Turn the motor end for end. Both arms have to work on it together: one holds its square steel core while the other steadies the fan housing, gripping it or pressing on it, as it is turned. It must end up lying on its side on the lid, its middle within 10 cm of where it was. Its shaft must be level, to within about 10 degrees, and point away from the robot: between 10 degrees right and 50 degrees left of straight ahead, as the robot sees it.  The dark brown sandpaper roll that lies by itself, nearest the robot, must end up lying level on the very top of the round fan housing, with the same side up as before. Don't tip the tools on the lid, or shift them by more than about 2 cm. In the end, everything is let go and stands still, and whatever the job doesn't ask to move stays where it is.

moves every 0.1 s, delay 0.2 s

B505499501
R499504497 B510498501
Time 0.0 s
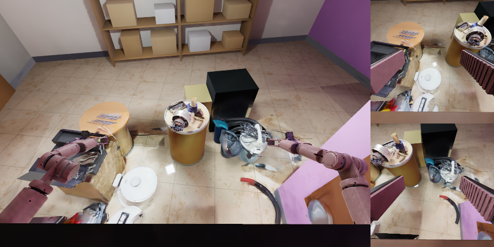C550 R612684379497569573600502502082e617627253 L391680381500566576600498503082e387626253 E500548

R500505497 L500501498 B514497501
R500503498 B518496501
R499503498 B519495502
R499503498 B519494502
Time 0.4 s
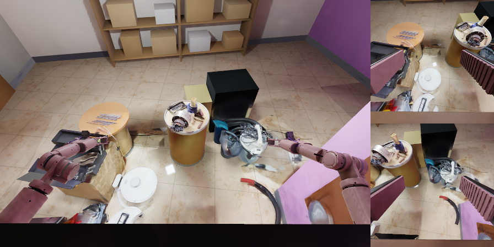C550 R612684379497569573600502502082e617627252 L391680381500565576600498503082e387626252 E500548

R500502498 B519494501
B519494501
B519495501
B519495501
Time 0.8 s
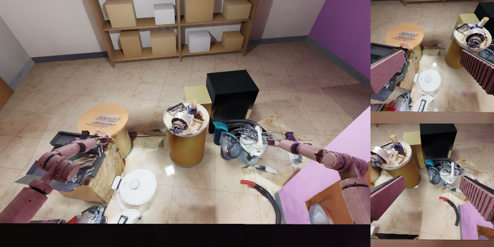C550 R612684379497569573600502502082e617627252 L391680381500565576600498503082e387626252 E500548

B519495501
B519494502
B519494502
B520494502
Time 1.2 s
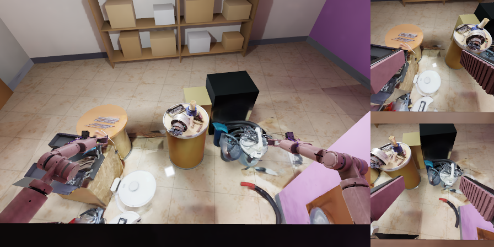C550 R612684379497569573600502502082e617627252 L391680381500566576600498503082e387626252 E500548

B520495502
B520495501
B519495501
B519494501
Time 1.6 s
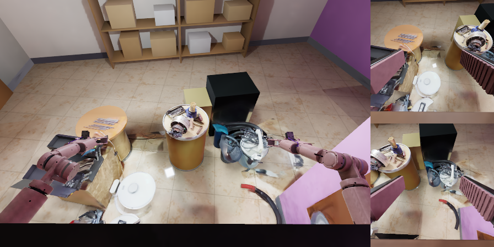C550 R612684379497569573600502502082e617627252 L391680381500566576600498503082e387626252 E500548

B519494502
B519494502
B519494501
B519495501
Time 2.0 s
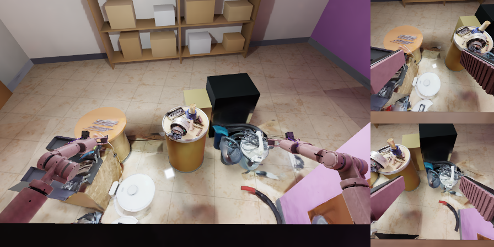C550 R612684379497569573600502502082e617627252 L391680381500566576600498503082e387626252 E500548

B519495502
B519495502
B519494502
B519494502
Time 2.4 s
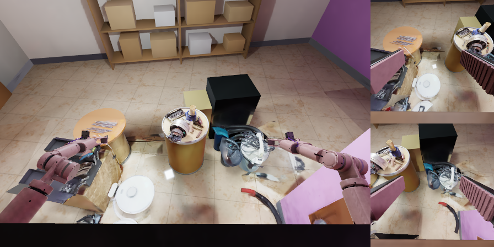C550 R612684379497569573600502502082e617627252 L391680381500566576600498503082e387626252 E500548

B519494501
B519494501
B519495501
B519495501
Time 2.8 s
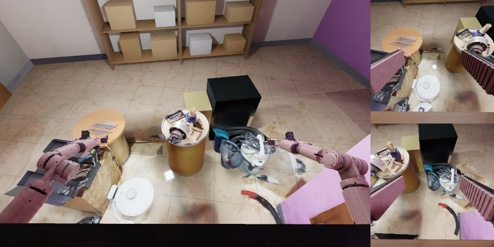C550 R612684379497569573600502502082e617627252 L391680381500566576600498503082e387626252 E500548

B519495502
B519494502
B519494502
B520494502
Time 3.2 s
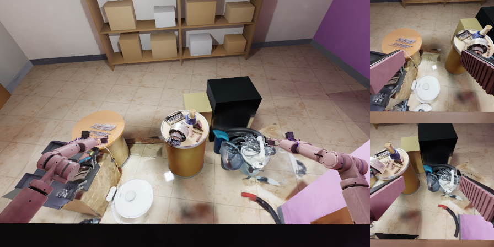C550 R612684379497569573600502502082e617627252 L391680381500566576600498503082e387626252 E500548

B520494501
B520495501
B519495501
B519495502
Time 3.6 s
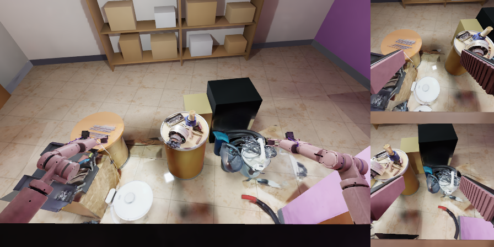C550 R612684379497569573600502502082e617627252 L391680381500566576600498503082e387626252 E500548

B519494502
B519494502
B519494501
B519494501
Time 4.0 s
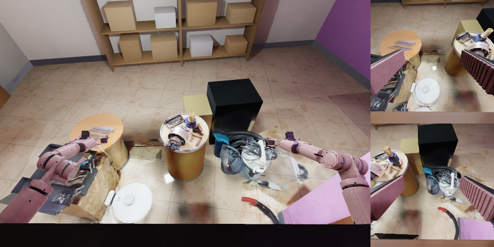C550 R612684379497569573600502502082e617627252 L391680381500566576600498503082e387626252 E500548

B519495501
B519495502
B519495502
B519494502
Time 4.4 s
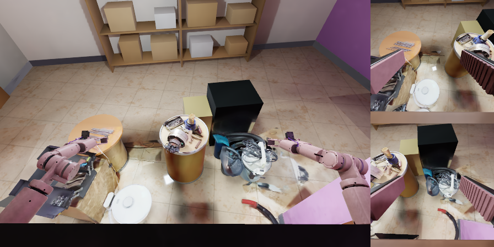C550 R612684379497569573600502502082e617627252 L391680381500566576600498503082e387626252 E500548

B519494502
B519494501
B519494501
B519495501
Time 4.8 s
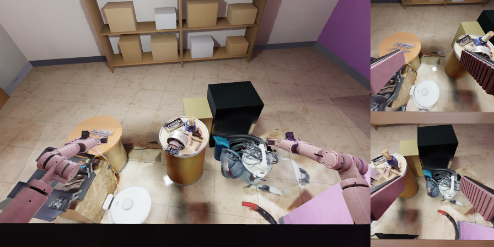C550 R612684379497569573600502502082e617627252 L391680381500566576600498503082e387626252 E500548

B519495501
B519495502
B519494502
B519494502
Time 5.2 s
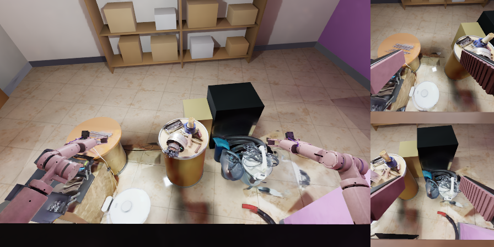C550 R612684379497569573600502502082e617627252 L391680381500566576600498503082e387626252 E500548

B520494502
B520494501
B520495501
B519495501
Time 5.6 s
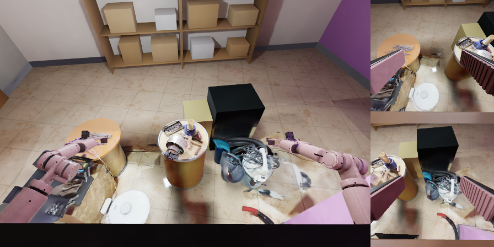C550 R612684379497569573600502502082e617627252 L391680381500566576600498503082e387626252 E500548

B519495502
B519494502
B519494502
B519494501
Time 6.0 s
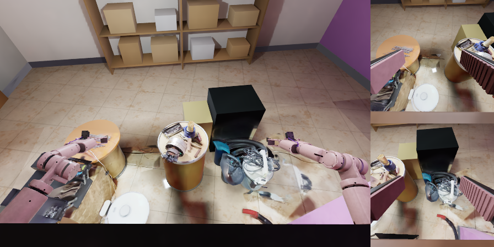C550 R612684379497569573600502502082e617627252 L391680381500566576600498503082e387626252 E500548

B519494501
B519495501
B519495501
B519495502
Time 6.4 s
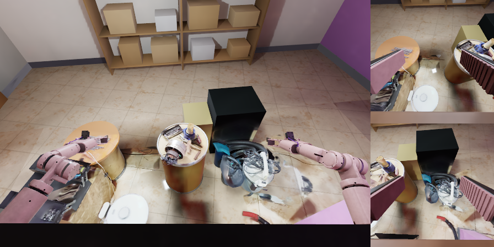C550 R612684379497569573600502502082e617627252 L391680381500566576600498503082e387626252 E500548

B519494502
B519494502
B519494502
B519494501
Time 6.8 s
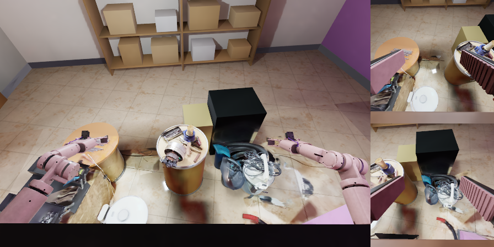C550 R612684379497569573600502502082e617627252 L391680381500566576600498503082e387626252 E500548

B519495501
B519495502
B519495502
B519494502
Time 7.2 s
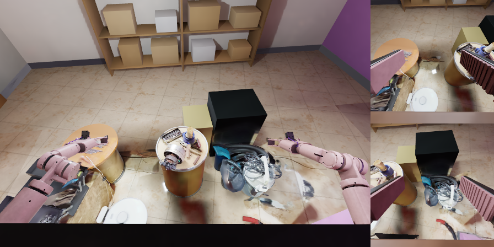C550 R612684379497569573600502502082e617627252 L391680381500566576600498503082e387626252 E500548

B519494501
B519494501
B519494501
B519495502
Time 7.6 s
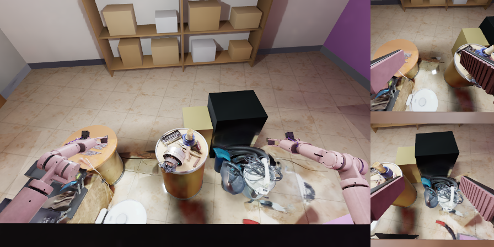C550 R612684379497569573600502502082e616627252 L391680381500566576600498503082e387626252 E500548

B519495502
B520495502
B520494501
B520494501
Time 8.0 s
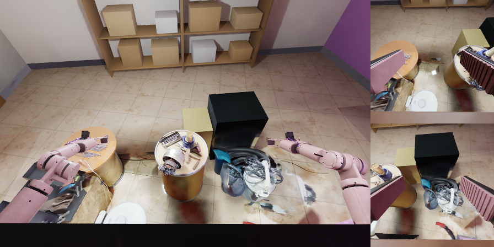C550 R612684379497569573600502502082e617627252 L391680381500566576600498503082e387626252 E500548

B519494501
B519494502
B519494502
B519495502
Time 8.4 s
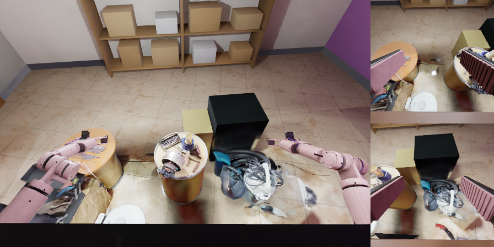C550 R612684379497569573600502502082e617627252 L391680381500566576600498503082e387626252 E500548

B519495501
B519495501
B519494501
B519494502
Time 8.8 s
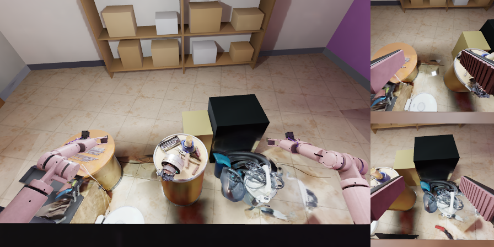C550 R612684379497569573600502502082e617627252 L391680381500566576600498503082e387626252 E500548

B519494502
B519494502
B519495502
B519495501
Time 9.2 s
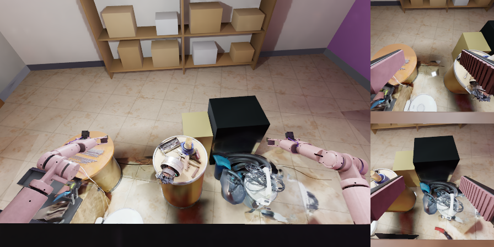C550 R612684379497569573600502502082e617627252 L391680381500566576600498503082e387626252 E500548

B519495501
B519494501
B519494502
B519494502
